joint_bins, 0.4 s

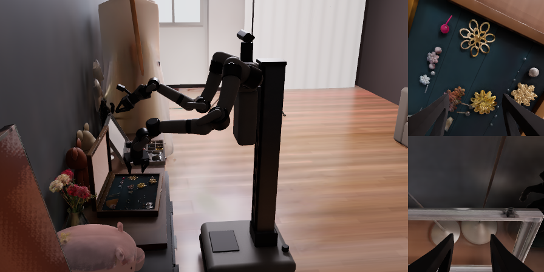R joints -13 -2 5 -108 -2 66 -4, 687 -207 244, 82 0 -57, 0 -100 0, 38. L joints -26 38 -26 -88 -24 35 -73, 574 246 80, 9 -22 -97, -94 -34 -1, 56. Torso joints 597. Base. Camera 439 1914 853, -10 -93 -34, -99 10 0

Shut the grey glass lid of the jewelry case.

102 136 139 169 128 123 113 112 146 132 143 104 145 183 149 164 128 128 128 128
